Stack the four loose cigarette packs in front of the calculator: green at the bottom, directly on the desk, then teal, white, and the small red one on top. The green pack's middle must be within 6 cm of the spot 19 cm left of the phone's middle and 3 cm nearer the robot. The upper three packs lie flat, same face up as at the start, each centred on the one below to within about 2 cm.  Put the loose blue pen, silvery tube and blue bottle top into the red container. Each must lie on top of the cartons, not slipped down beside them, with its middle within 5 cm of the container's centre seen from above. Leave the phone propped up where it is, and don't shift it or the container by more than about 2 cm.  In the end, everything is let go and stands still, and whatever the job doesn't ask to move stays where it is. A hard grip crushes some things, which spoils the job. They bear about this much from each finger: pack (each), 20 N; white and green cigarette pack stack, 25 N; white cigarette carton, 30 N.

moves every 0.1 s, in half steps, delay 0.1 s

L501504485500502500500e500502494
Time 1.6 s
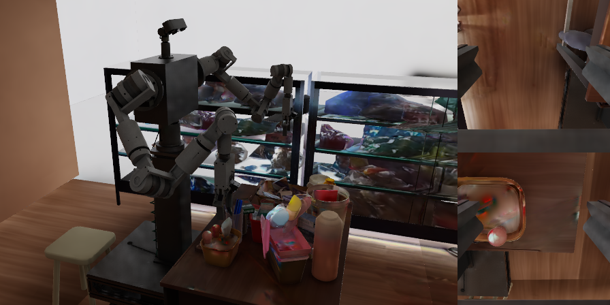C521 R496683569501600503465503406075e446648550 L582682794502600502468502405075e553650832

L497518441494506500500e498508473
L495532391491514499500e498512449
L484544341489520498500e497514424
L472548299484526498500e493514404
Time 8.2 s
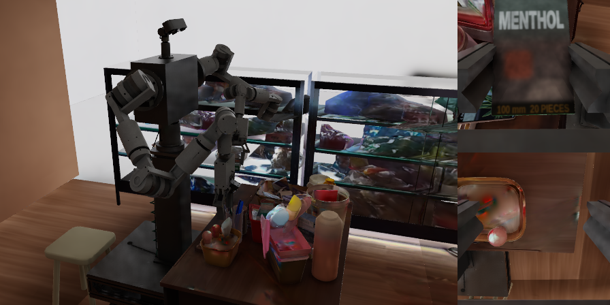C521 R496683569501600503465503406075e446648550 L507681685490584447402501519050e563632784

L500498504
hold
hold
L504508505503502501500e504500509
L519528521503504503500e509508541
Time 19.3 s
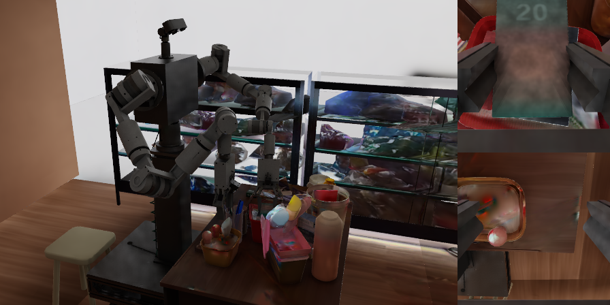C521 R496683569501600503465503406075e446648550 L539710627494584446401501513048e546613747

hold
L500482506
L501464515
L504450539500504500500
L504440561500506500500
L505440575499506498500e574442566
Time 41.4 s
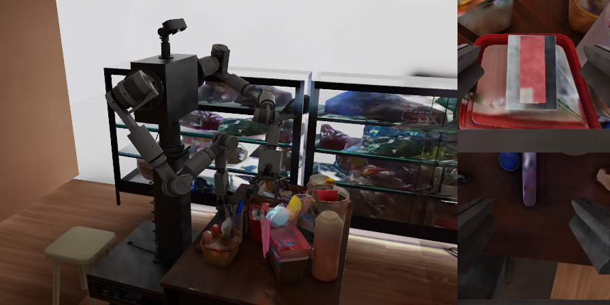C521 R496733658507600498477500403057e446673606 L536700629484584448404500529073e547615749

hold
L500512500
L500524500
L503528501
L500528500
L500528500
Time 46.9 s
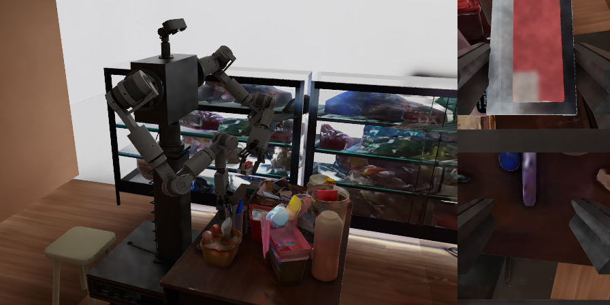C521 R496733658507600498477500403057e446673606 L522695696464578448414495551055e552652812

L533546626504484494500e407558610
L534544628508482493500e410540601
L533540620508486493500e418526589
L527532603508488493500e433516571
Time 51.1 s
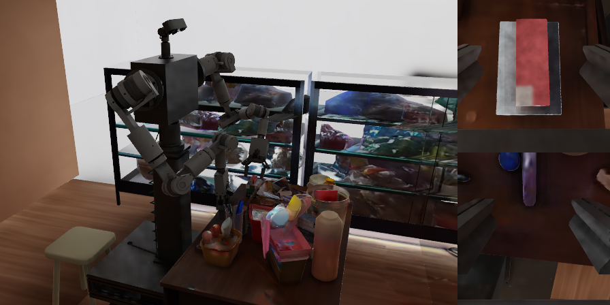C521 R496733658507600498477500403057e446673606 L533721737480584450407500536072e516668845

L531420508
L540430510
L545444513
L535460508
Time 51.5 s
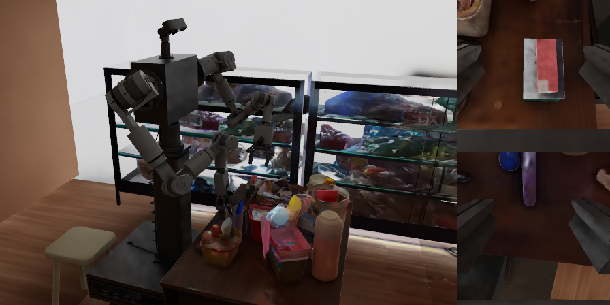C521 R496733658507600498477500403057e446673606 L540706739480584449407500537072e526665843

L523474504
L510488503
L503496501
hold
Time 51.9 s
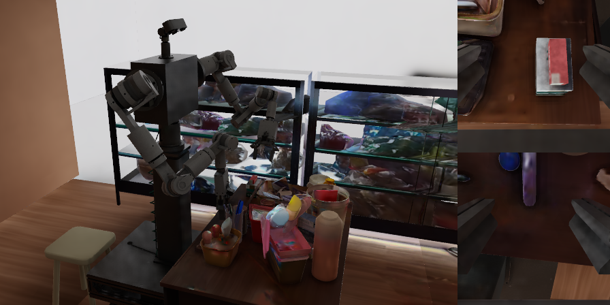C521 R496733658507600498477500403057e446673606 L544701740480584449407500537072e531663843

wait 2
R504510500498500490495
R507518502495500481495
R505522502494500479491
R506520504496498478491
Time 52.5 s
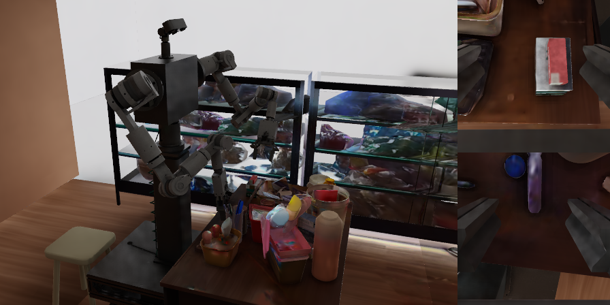C521 R497735659516599496477500403051e443674605 L544701740480584449407500537072e531663843

R504520500498498488491
R503522497499500498491
R504520499500502500491
R502518499500500500491
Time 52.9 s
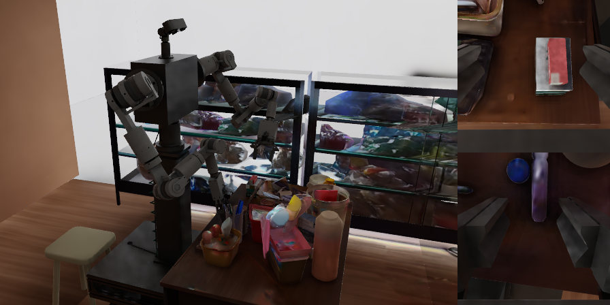C521 R499739659524597495478501403034e438676604 L544701740480584449407500537072e531663843

R502516499500500500495
R504514499
R504510499500500500491
R500506500500500500495
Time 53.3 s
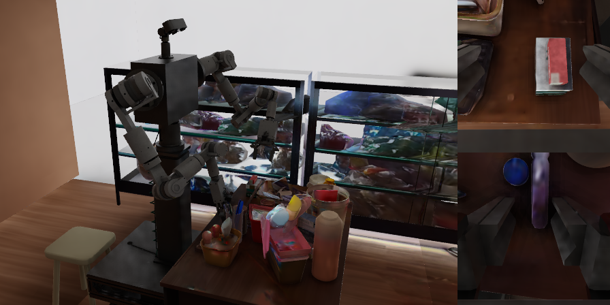C521 R499742659524597495477501403027e438676604 L544701740480584449407500537072e531663843

R500502500500500500491
R500500500500500500491
R500500500500500500495
R500500500500500500494
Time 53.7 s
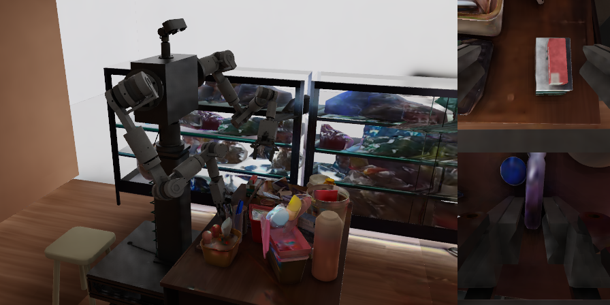C521 R499743659524597495477501403013e438676604 L544701740480584449407500537072e531663843

R500500500500500500494
R500500500500500500495
R500500500500500500495
R500500500500500500506
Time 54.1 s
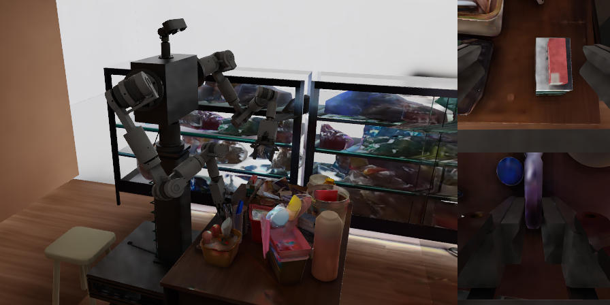C521 R499743659524597495477501403012e438676604 L544701740480584449407500537072e531663843

R490484508
R479468519
R465446531
R456428541
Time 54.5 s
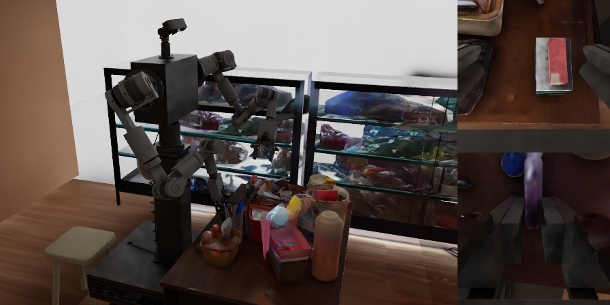C521 R496738661523597495477500403012e438676606 L544701740480584449407500537072e531663843

R456418541
R461412538
R501412513500502500500
R539414485500506500500
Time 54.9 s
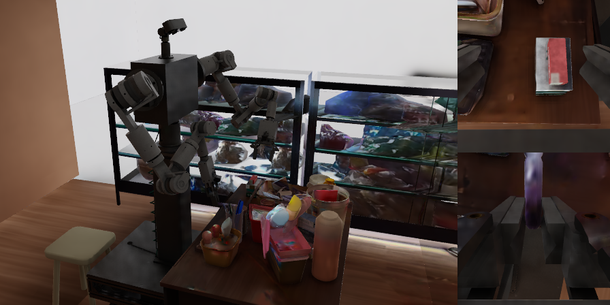C521 R488720669523597495477500403012e442675615 L544701740480584449407500537072e531663843

R564426465500506500500
R577438456500506500500e579464478
R575444456500506500500e575462473
R573448455499506498500
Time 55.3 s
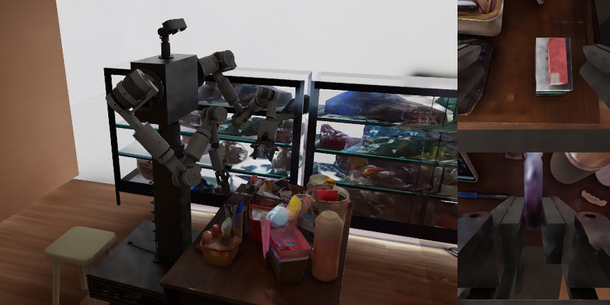C521 R501705662523597494473500404012e456668616 L544701740480584449407500537072e531663843

R552462467
R535474478
R517488489
R504496499
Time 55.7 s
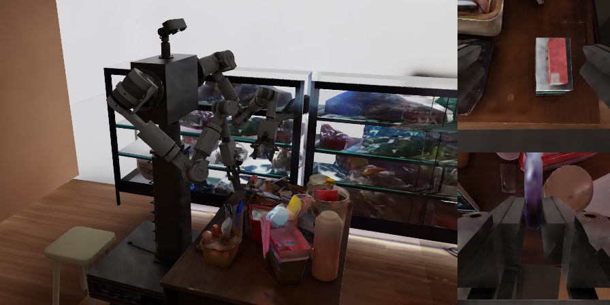C521 R512697655523597493470501405012e465663613 L544701740480584449407500537072e531663843

R500500500
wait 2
R524514489e502500489
R575546461e503498458
R611570432500502500500e504494438
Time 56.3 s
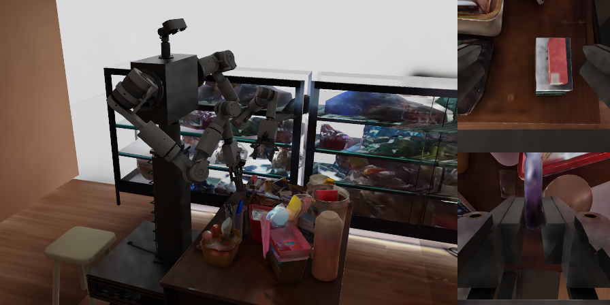C521 R516701654523597493471500404012e466662611 L544701740480584449407500537072e531663843

R588558434e502494450
R537524467e500498478
R506504493
hold
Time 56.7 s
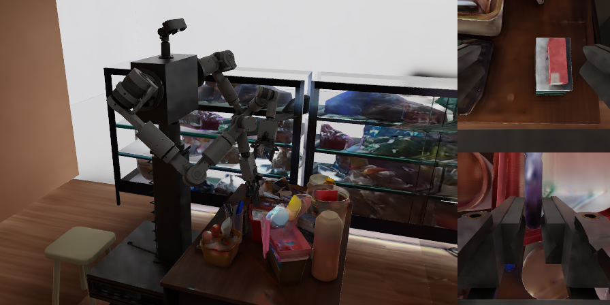C521 R530710643523597492469500405012e466662602 L544701740480584449407500537072e531663843

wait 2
R500512500
R502524499
R500528500
R500518500
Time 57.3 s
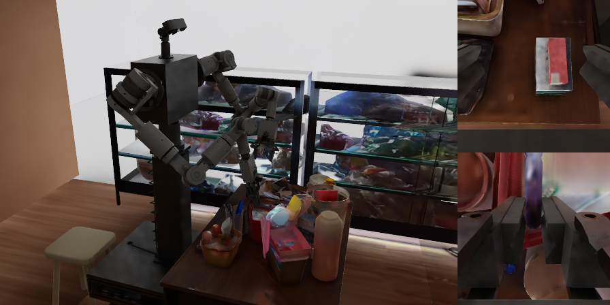C521 R531712643523597493470500405012e465663602 L544701740480584449407500537072e531663843

R499514498
R500514500
R500512500
R500510500
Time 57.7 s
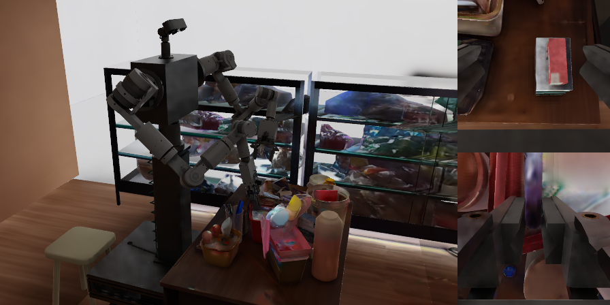C521 R531715644523597493470500405012e463664602 L544701740480584449407500537072e531663843

R498506501
R499504498
R499502498500502500514
R500500500500502500509
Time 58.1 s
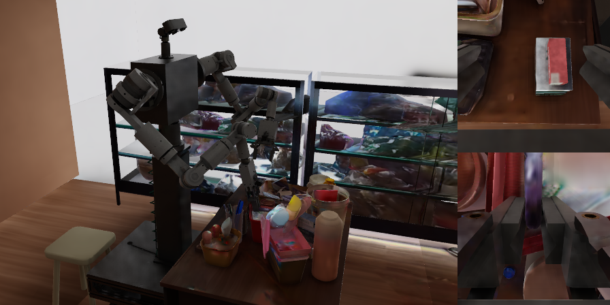C521 R531716644523597493470500405014e463664602 L544701740480584449407500537072e531663843

R500500500500500500506
hold
R500496500
R500494500
R498480501
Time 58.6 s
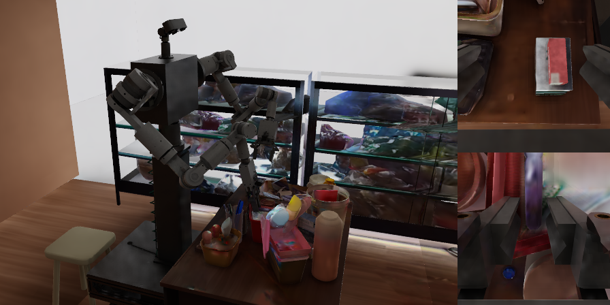C521 R530717644523597493470500405020e463664602 L544701740480584449407500537072e531663843

R499464503
R485452523500488506515
R471446543501480513515
R468450551501478513525
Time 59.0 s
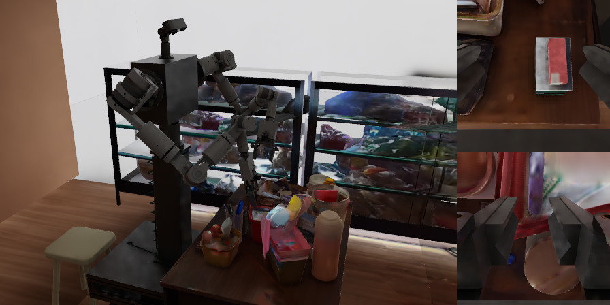C521 R527709646520598493475499403029e467661604 L544701740480584449407500537072e531663843

R466458551501476513517
R474472538500482511517
R484482525500488506509
R492490514501494502505
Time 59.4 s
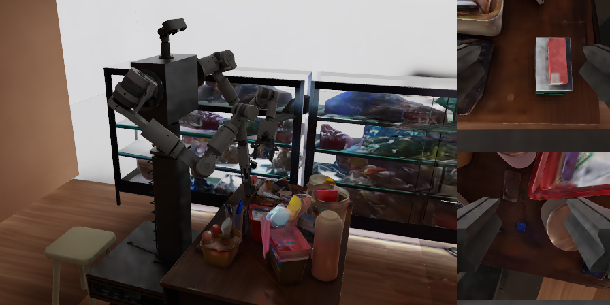C521 R521701656512599496490498401052e473657611 L544701740480584449407500537072e531663843

R499496503
hold
hold
R499504503500498500500e500500500
R497512508499488503500e498502501
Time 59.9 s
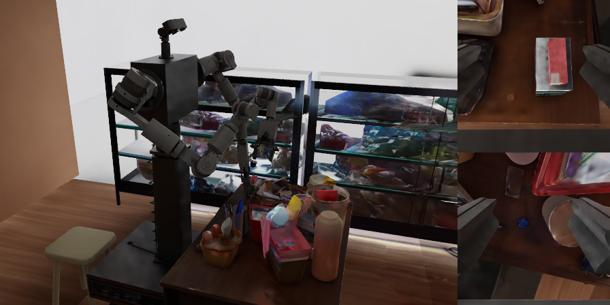C521 R521700657512599497491498400055e474656611 L544701740480584449407500537072e531663843

R494520517497472503500e499502503
R490530525497462503500e496504501
R487538528497454503500e494506500
R482546532496446506500e494506500
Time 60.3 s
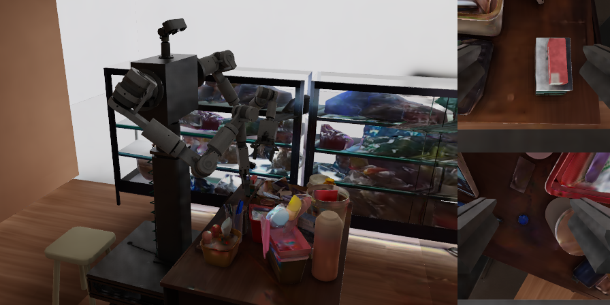C521 R519705661511599497515496401055e473657612 L544701740480584449407500537072e531663843

R479552536497442508500e494506502
R478554536498438507500e494506500
R472556534498438505500e494506500
R471556530498440505500e494506500
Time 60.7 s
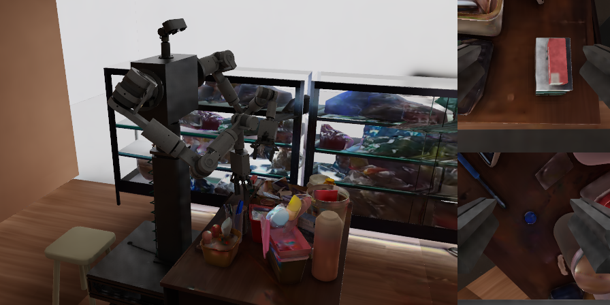C521 R515716668507600499559495419055e472658612 L544701740480584449407500537072e531663843

R469554527498444507500e494506502
R473550523498448507500e496504501
R474544521500454506500e496504501
R478538515501464504500e496504500
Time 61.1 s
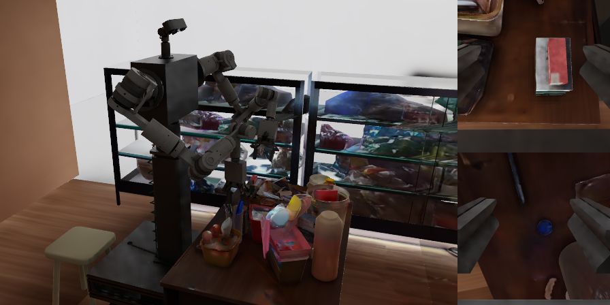C521 R509728674502600500587498451055e471659612 L544701740480584449407500537072e531663843

R485528510501474502500e497502499
R491516505499486503500e499500503
R496504501e501500502
hold
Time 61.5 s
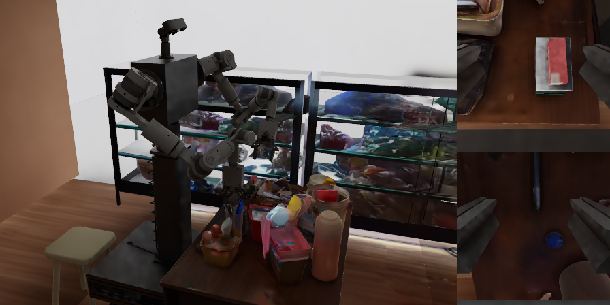C521 R506733676500600500594500466055e470660612 L544701740480584449407500537072e531663843

hold
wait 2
R503510501500500500495
R504518500500502500495
R503520501500502500491
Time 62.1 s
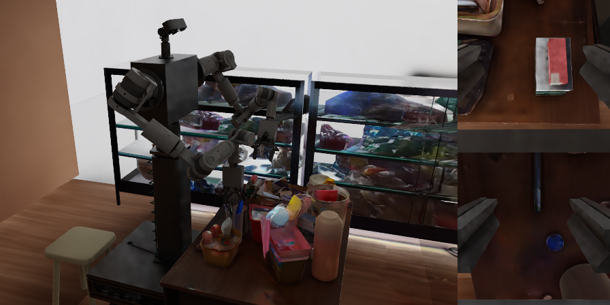C521 R506734676500600500594500466052e470660612 L544701740480584449407500537072e531663843

R503520503500502500491
R504520500500502500491
R504522500500500500491
R503520501500500500491
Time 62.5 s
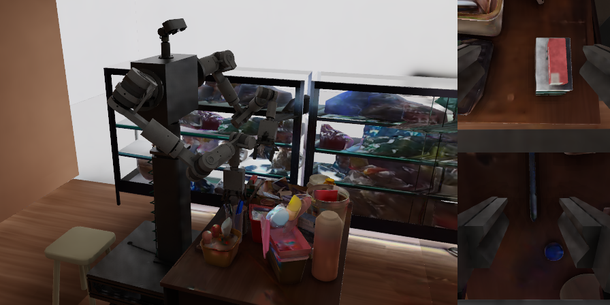C521 R507739676500600500594500465038e469661613 L544701740480584449407500537072e531663843

R503516501500500500491
R501514502500500500491
R500514500500500500494
R500510500500500500491
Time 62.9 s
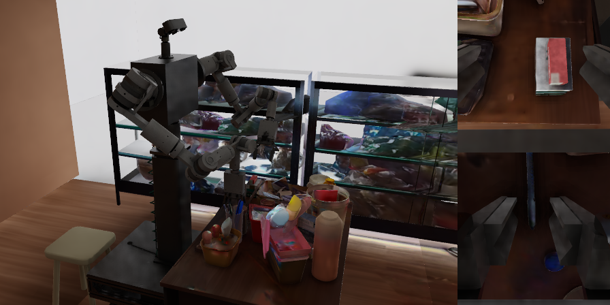C521 R507742677500600500594500465024e468661613 L544701740480584449407500537072e531663843

R500506500500500500491
R500504500500500500491
R500502500500500500493
R500500500502500499495
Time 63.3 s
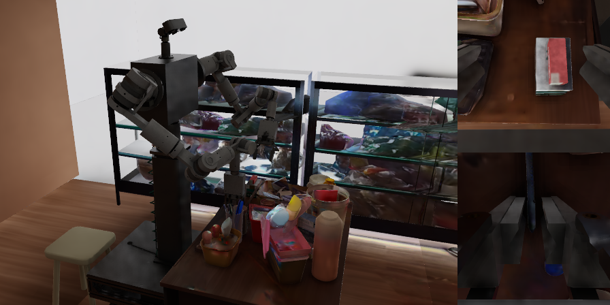C521 R508743677500600500594500465011e468661613 L544701740480584449407500537072e531663843

R500500500500500500495
R500500500500500500495
R500500500500500500495
R498500501500500500495
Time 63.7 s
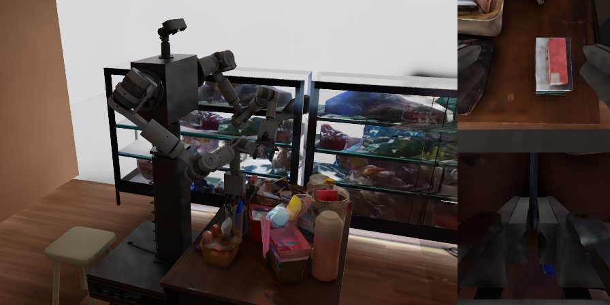C521 R508743676500600500594500465006e468661613 L544701740480584449407500537072e531663843

R500500500500500500506
R496480500
R493458498
R490430491502502499500
R488408485502504499500
R493406466499512498500
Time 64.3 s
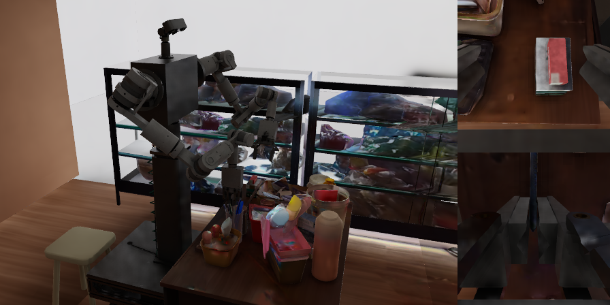C521 R504732676499600500594501465006e470660612 L544701740480584449407500537072e531663843

R499406451499522498500
R501414435500528500500
R504422426500534500500
R505424423500536500500
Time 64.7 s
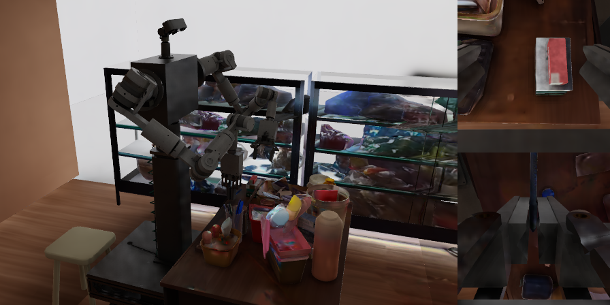C521 R504711662500600500584500445006e473657605 L544701740480584449407500537072e531663843

R506424425502534499500
R506428427500532500500
R507432429500532500500
R504450449499524498500
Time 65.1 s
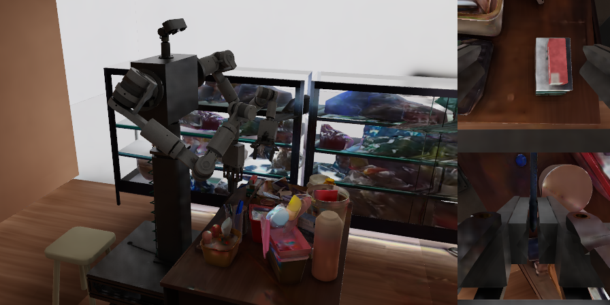C521 R505697648499600500569501428006e475654598 L544701740480584449407500537072e531663843

R504468464499516498500
R502484484502508499500
R501496497
hold
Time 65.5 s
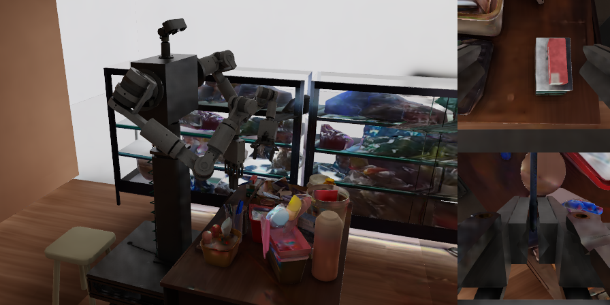C521 R505691642500600500561501421006e476653596 L544701740480584449407500537072e531663843

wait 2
R514506503500510500500e500502504
R549526509504538500500e494508513
R586552506506568500500e487516522
R601578489504582500500e483520528
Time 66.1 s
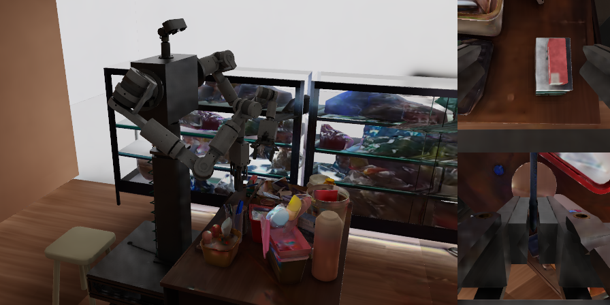C521 R513695643500600502543502410006e475653597 L544701740480584449407500537072e531663843

R591592470499580503500e483518528
R565588458494566502500e486516525
R535560469494540502500e489510517
R510522488496514501500e497504508
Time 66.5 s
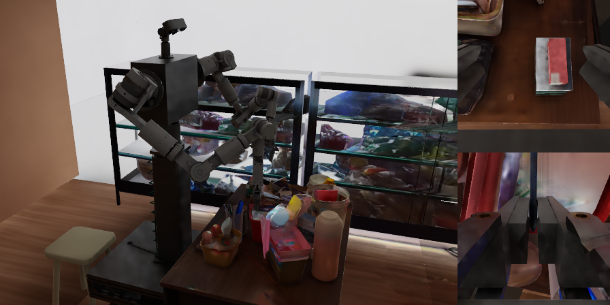C521 R530712636500600501490501400006e472657602 L544701740480584449407500537072e531663843

hold
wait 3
R500504500
R500508500
R500512500
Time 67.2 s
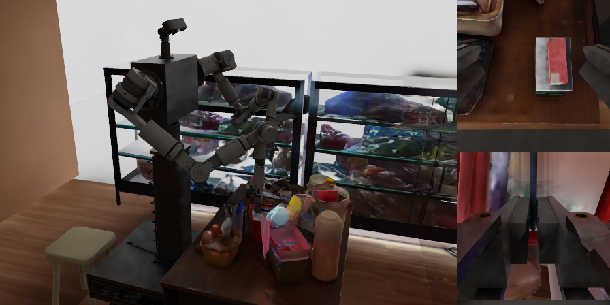C521 R531714635500600500487500401006e472657603 L544701740480584449407500537072e531663843

R500514500
R500512500
R500510500
R500506500
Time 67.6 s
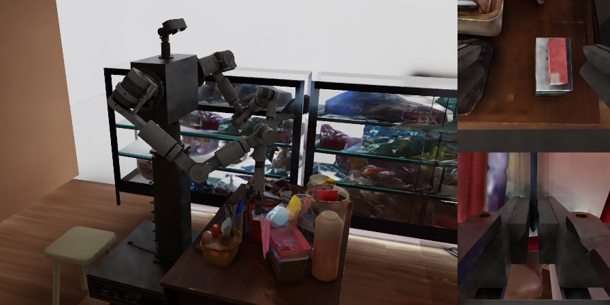C521 R531717636500600500486500401006e471658603 L544701740480584449407500537072e531663843

hold
R500502500500500500514
R500502500500500500509
R500500500500500500506
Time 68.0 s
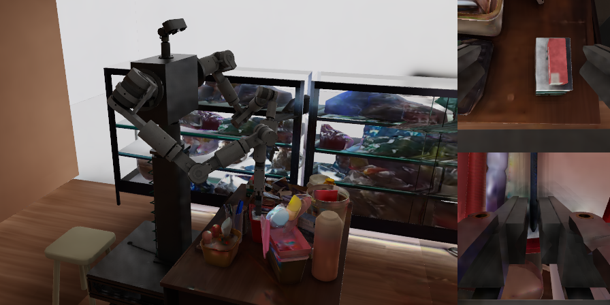C521 R531717636500600500486500401011e471658603 L544701740480584449407500537072e531663843

hold
R500498500
R500494500
R498476501
R499460503
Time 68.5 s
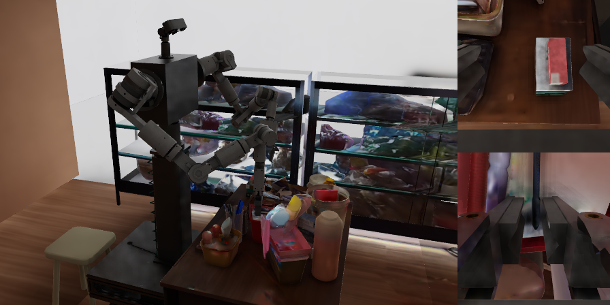C521 R531717636500600500487500401014e471658604 L544701740480584449407500537072e531663843

R487450528499508492509
R473442553498514488509
R462444568497516486517
R459448571496518484512
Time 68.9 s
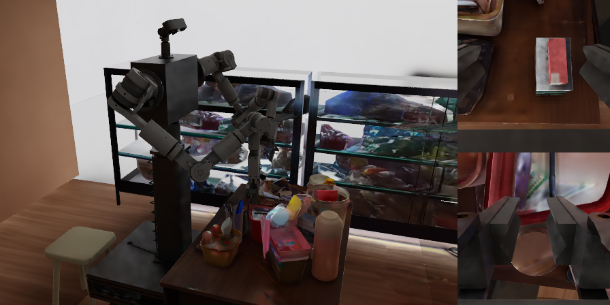C521 R526704645507600498476500403025e471658610 L544701740480584449407500537072e531663843

R458448574494518485518
R458446574494518483513
R459450573496516484517
R464452567497516486511
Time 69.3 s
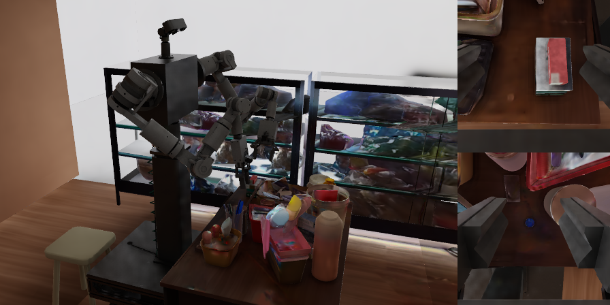C521 R518694658517598492464499407043e469659622 L544701740480584449407500537072e531663843

R474466549496512491510e511484539
R484476532497506493506e515484518
R492488514
R499496503
